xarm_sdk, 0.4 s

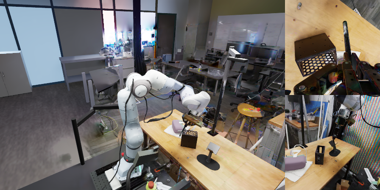R 450 -52 279, -1 39 -92, -53 78 33, 10. Camera -408 -792 1020, 47 78 -40, 86 -52 0
arm.set_servo_cartesian([449.9, -52.3, 278.8, 160.2, 11.4, -150.0])
arm.set_gripper_position(96)

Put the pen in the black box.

arm.set_servo_cartesian([559.8, 2.3, 271.5, 161.6, 21.8, -143.9])
arm.set_gripper_position(0)
